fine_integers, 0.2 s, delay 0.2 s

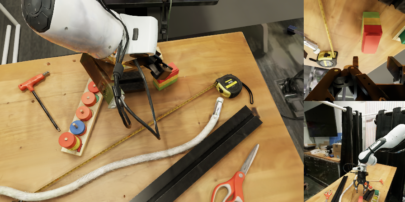R 511 119 112, -30 51 -81, -84 -54 -3, 47. Camera 869 92 601, -46 0 -89, 0 100 0
51094,11926,11152,-23883,12896,7596,4698

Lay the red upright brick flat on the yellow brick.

48543,10939,15305,-26023,14350,3904,4741
